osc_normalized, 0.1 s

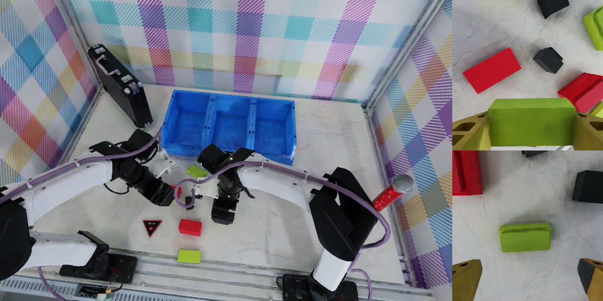R 201 -22 75, 4 12 -99, 100 -5 3, 85. L 204 159 91, 8 -38 -92, -56 -79 27, 63. Camera -128 -44 833, 57 4 -82, 10 -99 2

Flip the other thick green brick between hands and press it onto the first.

[-0.006, -0.016, 0.037, 0.101, -0.012, -0.042, -0.52, 0.018, -0.041, 0.038, -0.082, 0.075, 0.021, -0.19]
